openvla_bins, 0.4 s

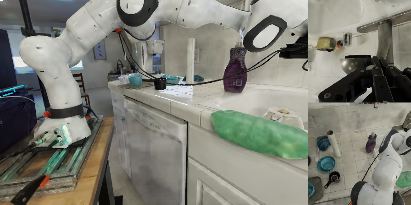R 602 -148 427, 89 46 4, 10 -28 96, 0. Camera 375, -4 -96 -28

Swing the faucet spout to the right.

130 135 104 129 137 129 0
